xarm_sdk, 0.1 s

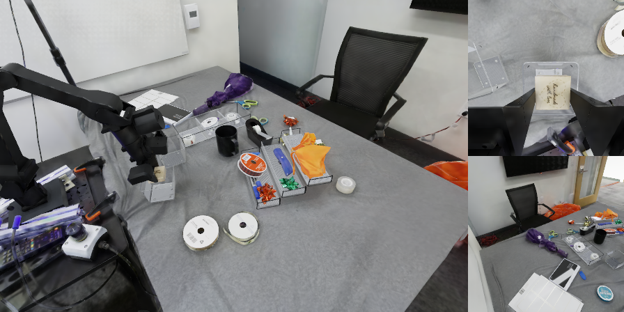R 341 -164 98, 19 -9 -98, -44 -90 -1, 46. Camera 271 -740 606, 40 63 -66, 82 -58 -5
arm.set_servo_cartesian([340.7, -164.1, 98.0, -179.6, -12.0, -26.4])
arm.set_gripper_position(454)

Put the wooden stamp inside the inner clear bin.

arm.set_servo_cartesian([340.9, -164.2, 84.2, -179.6, -12.0, -26.7])
arm.set_gripper_position(350)
